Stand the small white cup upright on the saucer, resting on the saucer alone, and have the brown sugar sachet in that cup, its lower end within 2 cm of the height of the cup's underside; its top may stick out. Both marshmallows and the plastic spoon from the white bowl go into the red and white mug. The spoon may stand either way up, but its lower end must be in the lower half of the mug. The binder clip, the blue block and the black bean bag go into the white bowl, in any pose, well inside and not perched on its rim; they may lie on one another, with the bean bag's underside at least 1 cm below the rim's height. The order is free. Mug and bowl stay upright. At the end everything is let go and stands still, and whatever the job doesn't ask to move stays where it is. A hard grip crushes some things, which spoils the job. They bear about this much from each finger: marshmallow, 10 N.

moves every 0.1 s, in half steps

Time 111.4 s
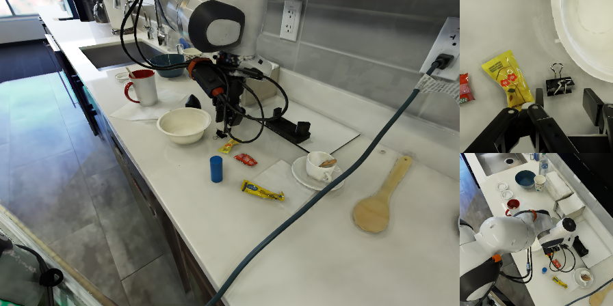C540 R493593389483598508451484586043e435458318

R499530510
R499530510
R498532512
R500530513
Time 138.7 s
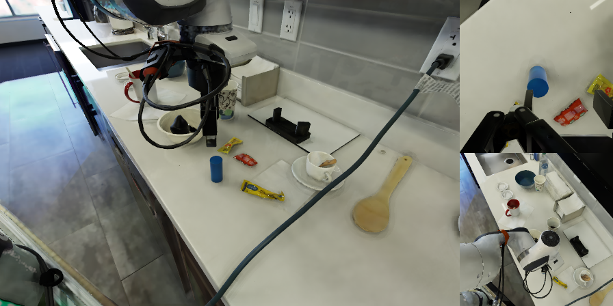C540 R489576351499600498497502600063e414444289

R518504468
R514504471503502497500
R514504473503502497500
R511504474
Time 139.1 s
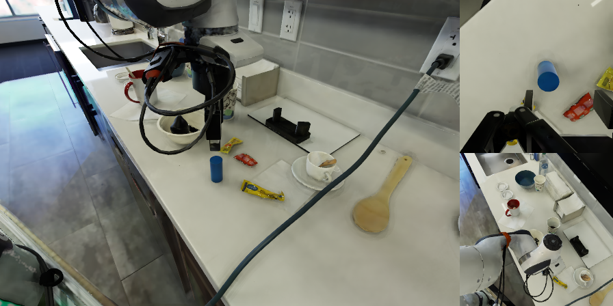C540 R491576348499600498499502600063e414444289

R513504475504502499500
R510506478
R508506484
R504506489
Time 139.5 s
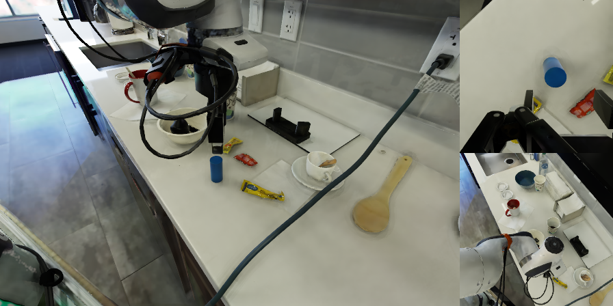C540 R493576346499600498502502600063e414444288

R501506492
R501506492
R501506492
R502504494
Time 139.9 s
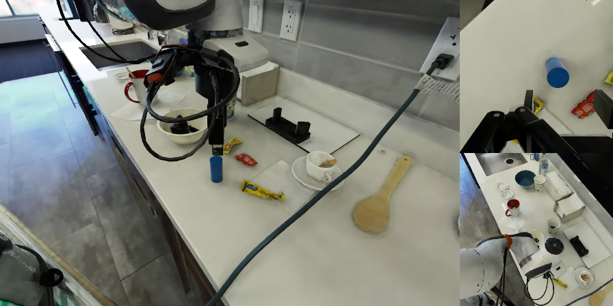C540 R493576345499600498501502600063e414444288

hold
hold
hold
R499500504
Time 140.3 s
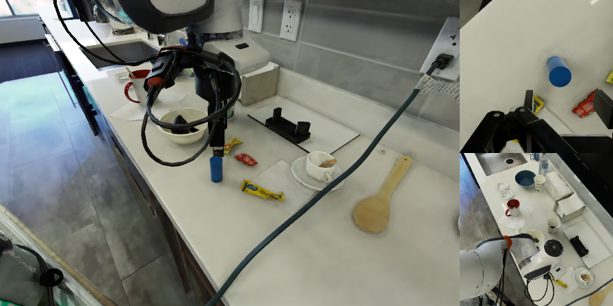C540 R493577345500600499500501600063e414444287

hold
hold
hold
hold
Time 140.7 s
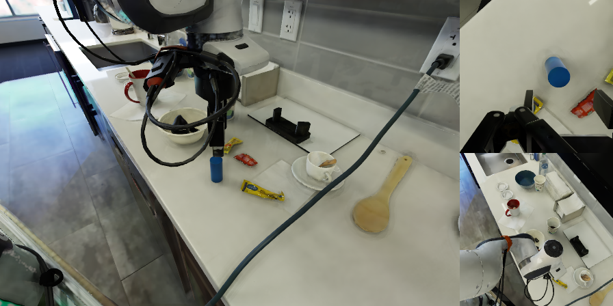C540 R493576345499600500500500600063e414444287

R491522501500502500489
R484540503500502500489
R482544502498500499492
R488550504
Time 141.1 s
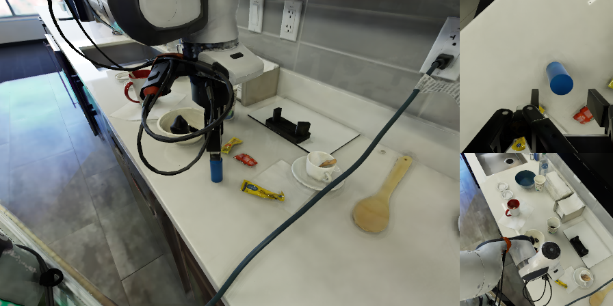C540 R491579344500600501500499600051e414444288

R494550506
R499548510
R500544511
R500538511
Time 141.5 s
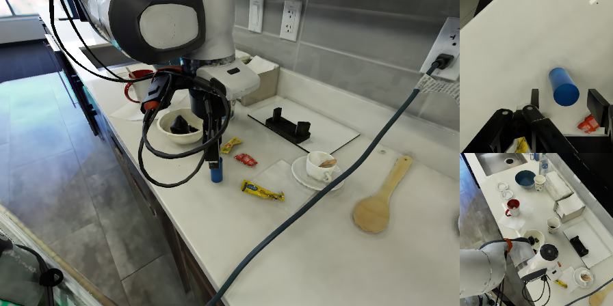C540 R491585344500600500500500600051e417445291

R500534511
R500532511
R500532511
R500532511
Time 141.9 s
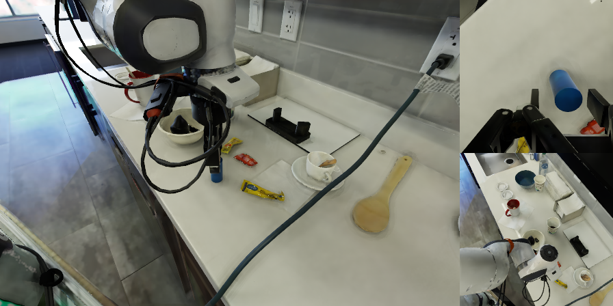C540 R491588344500600500501500600051e419445293

R499526510
R499520510
R499514510
R499512510
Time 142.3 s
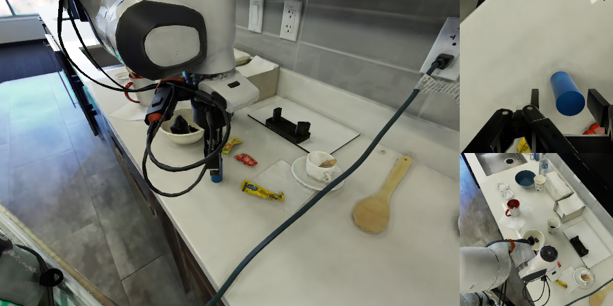C540 R491590344500600500501500600051e420446294

R499510510
R499510510
R502508507
R504504506
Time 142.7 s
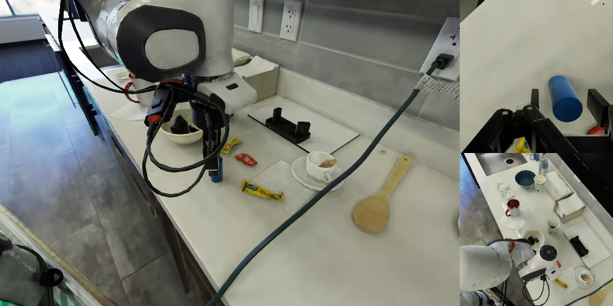C540 R490591345500600500500500600051e420446295

R507500505
R508498503
R504496501
hold
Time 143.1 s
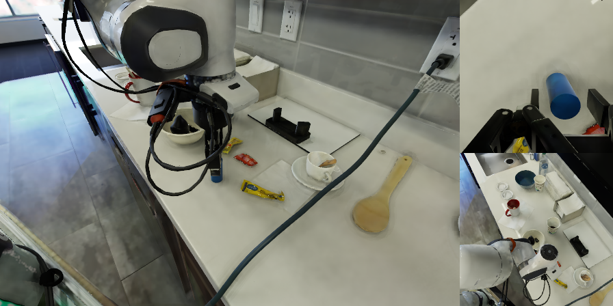C540 R491591345500600500500500600051e421446296

hold
hold
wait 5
R499498497500502500460
R498498499500502500460
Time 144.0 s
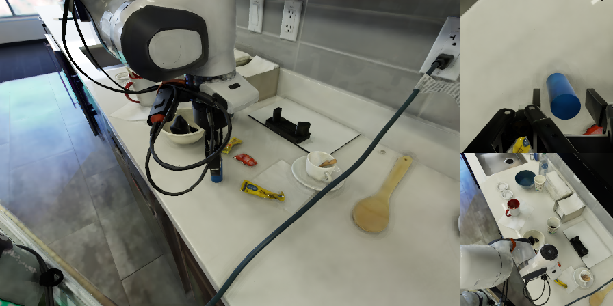C540 R491591345500600499500501600044e421446296

R498498499500502500460
R498498499500500500460
R500498500500500500469
R500498500500500500470
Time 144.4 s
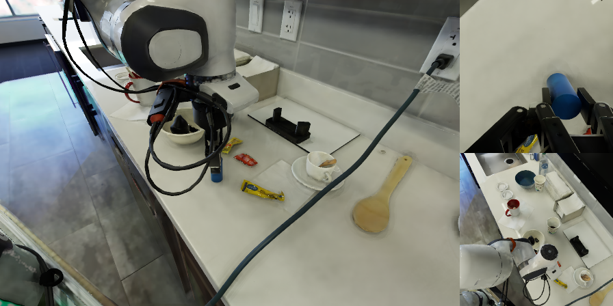C540 R491591345500600499500501600030e421446295

R500498500500500500470
R500498500500500500470
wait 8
R497468501
R497434503500502500490
R485402531500514500490
R473384554501526498490
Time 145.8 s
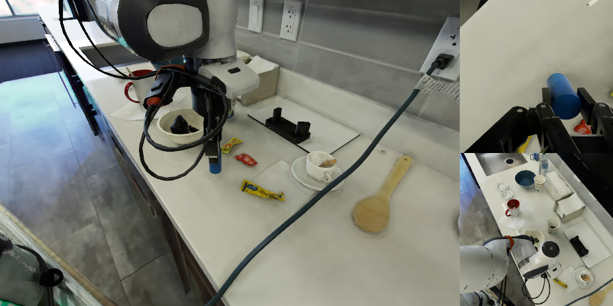C540 R490583348498600500505500600030e417445292

R462404573499532496490
R457432580499536496490
R460464573497534497490
R464480572496534499490
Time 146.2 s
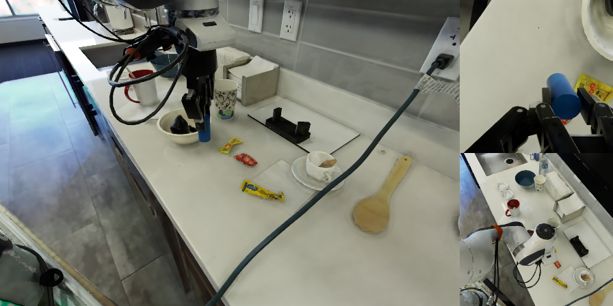C540 R483571360500600501523499597030e410444288

R468486574496536499490
R472488573498534499490
R470492579498536499490
R468500584497538501490
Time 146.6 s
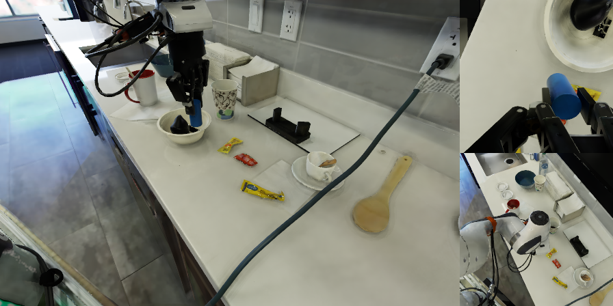C540 R477567370501600501540499592030e409444289

R470506581497536501490
R473536577497532503490
R477562571499528504490
R484576558499524504490
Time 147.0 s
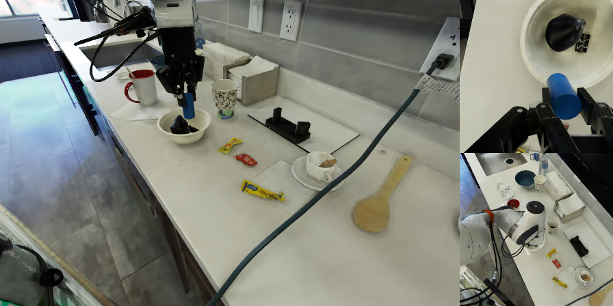C540 R472569379500600499554500584030e411444294

R494586547499516502490
R501586534502510501490
R506576525
R508568520
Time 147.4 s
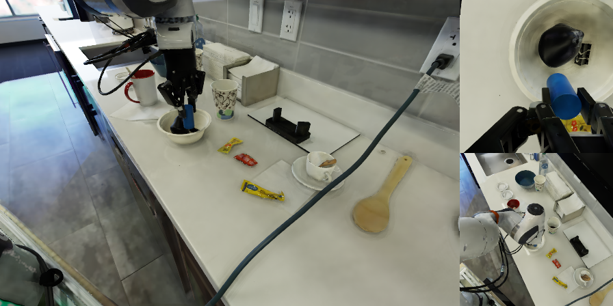C540 R471579382499600499559501581030e416446301

R507558517
R505550515
R506540513
R505536510
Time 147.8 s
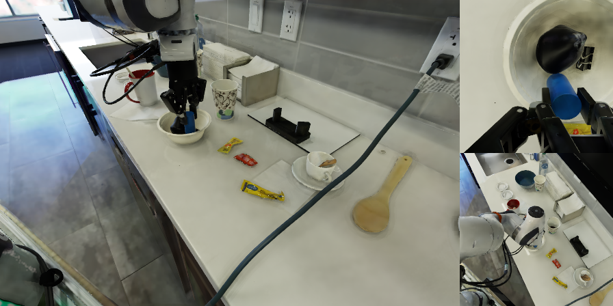C540 R471583383499600499559502580030e418447305

R505534510
R505536510
R506538508
R506540508
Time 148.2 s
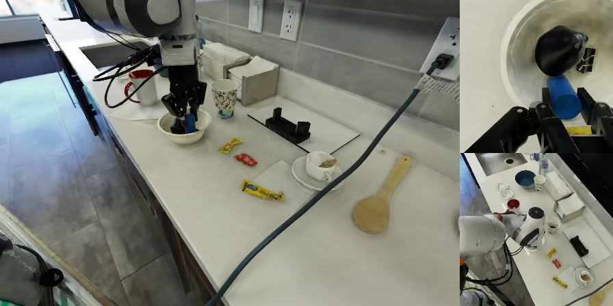C540 R471585383499600499559501580030e419448306

R504536508
R504530506
R504524506
R504520506
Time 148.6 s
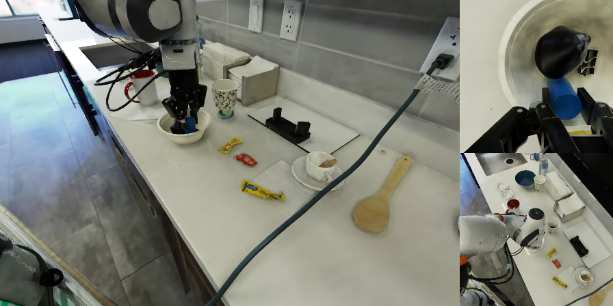C540 R471588383499600499560502580030e420449307

R504518506
R504518506
R503518503
R502514501
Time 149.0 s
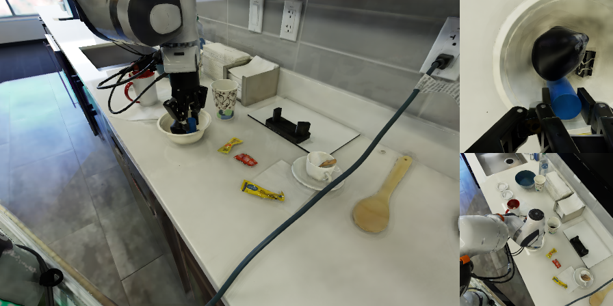C540 R471589384499600500560500580030e421449308

R503508499
hold
hold
R501496498
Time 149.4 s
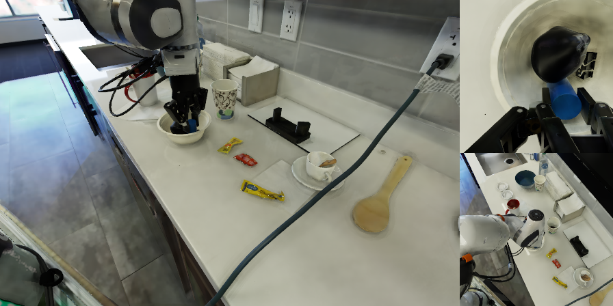C540 R471590384500600500559500581030e422449309

R501496498
R501496498
R501496498
R501496498
R501496498
R501496498
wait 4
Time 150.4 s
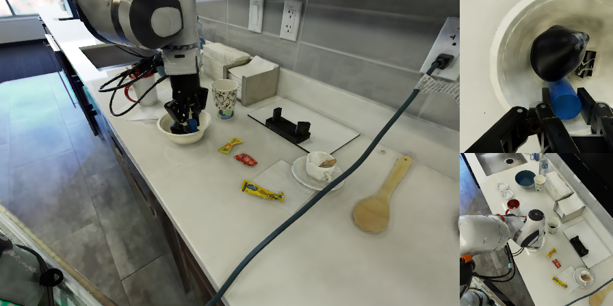C540 R472590384500600500559500580030e421449309

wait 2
R497500497
R497500497
R497500497499500502514
R498500499499500502513
R498500499499500502513
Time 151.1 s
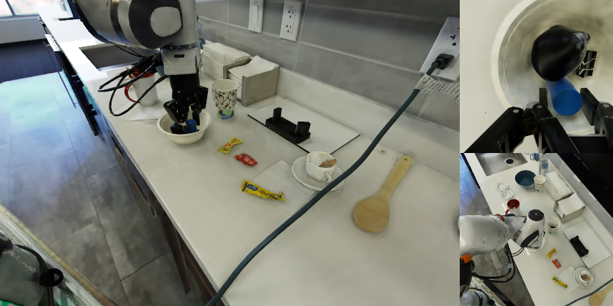C540 R472590384500600500559500580040e421449309

R498500499499500502507
hold
hold
hold
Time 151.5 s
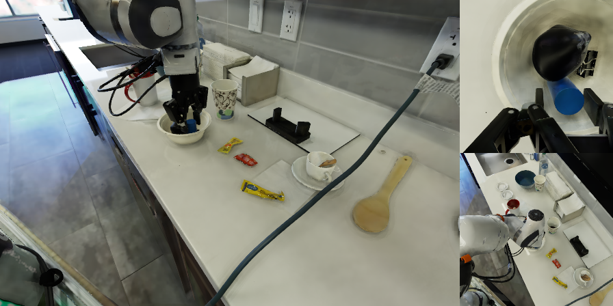C540 R471590384500600500559500580043e421449309

hold
hold
hold
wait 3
R501472503
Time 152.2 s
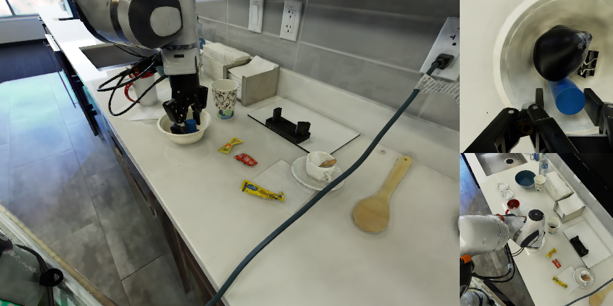C540 R471590384499600500560501580043e421449308

R501444503
R497406501
R494378498
R472372482
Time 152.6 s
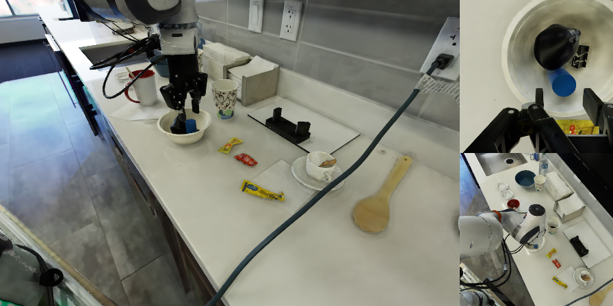C540 R471578384499600499560501580043e416447302

R452376468
R455416472
R466456477
R480490485
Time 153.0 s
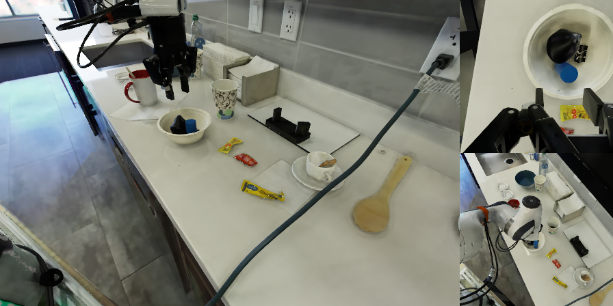C540 R466564380499600500559501581043e408444291

R490508492
R496512499
R501506504
R503502510
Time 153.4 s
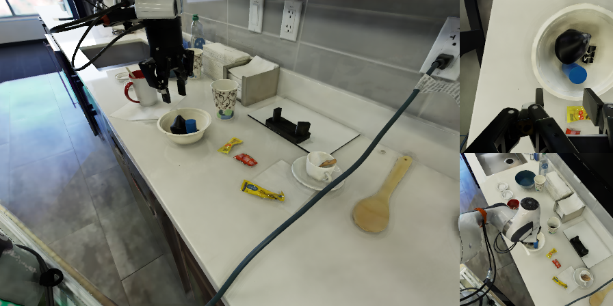C540 R465565379499600499559502581043e407444290

R505500510
R505500510
R504502508
R502502505
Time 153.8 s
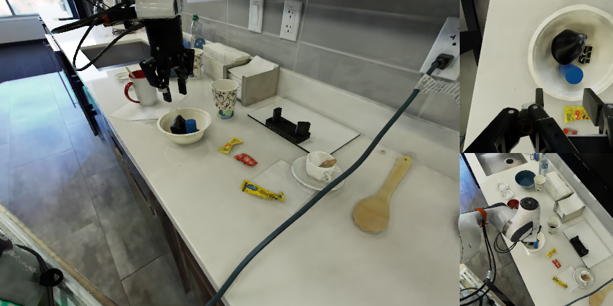C540 R465565379499600500559500581043e407444290

R501502503
hold
hold
hold
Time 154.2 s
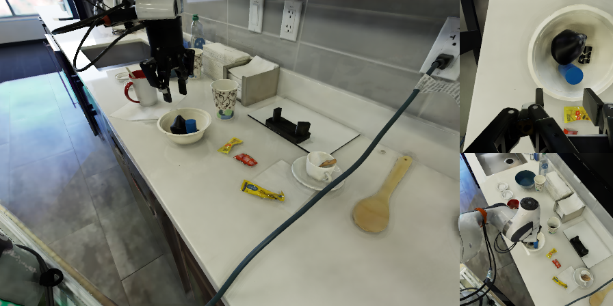C540 R465565380499600500559500581043e407444290

hold
hold
hold
hold
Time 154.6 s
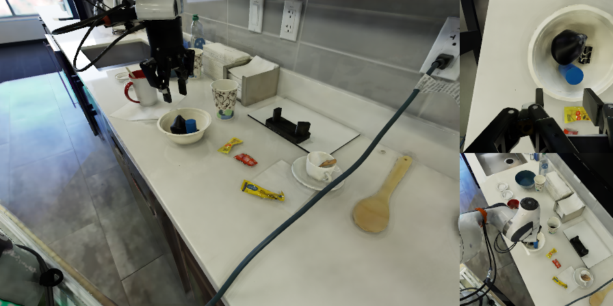C540 R465565380499600500559501580043e408444291

hold
hold
hold
hold
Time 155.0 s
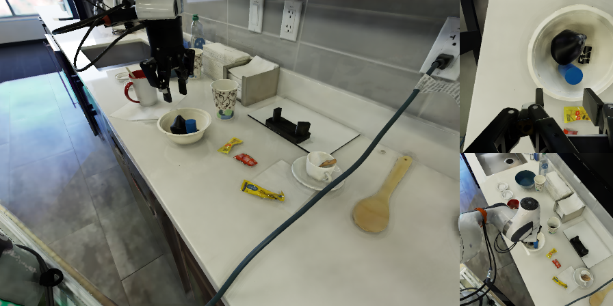C540 R465565380499600500559500580043e408444291

done
